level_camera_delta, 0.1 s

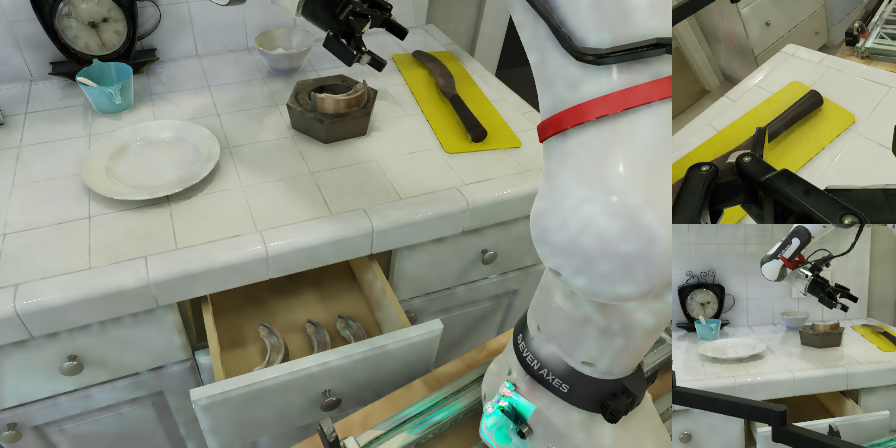R 105 370 811, 85 41 -34, -45 21 -87, 87. Camera 714, 1 69 73, 100 -1 0

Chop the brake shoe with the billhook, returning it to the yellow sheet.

R534525519524532520501
